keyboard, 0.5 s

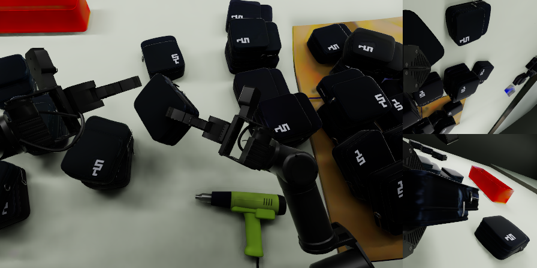R -67 614 316, -78 37 50, 51 85 15, 72. L -163 511 355, 57 52 64, 76 -62 -17, 0. Camera 779, 0 92 39, 100 0 0

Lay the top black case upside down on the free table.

R> a12 f2 w12 k9 e7 j4 x40
